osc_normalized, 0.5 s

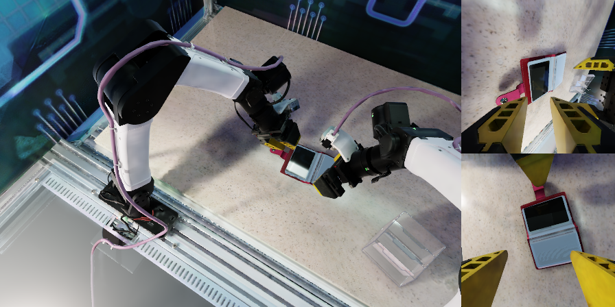R 302 -52 57, -4 48 -88, 97 -18 -15, 95. L 319 67 53, 4 -67 -74, 4 -74 67, 35. Camera -83 -10 705, 41 25 -87, 52 -85 0

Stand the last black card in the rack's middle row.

[0.031, 0.073, -0.078, 0.043, -0.058, 0.138, -1.00, 0.000, 0.000, 0.000, 0.000, 0.000, 0.000, 0.28]
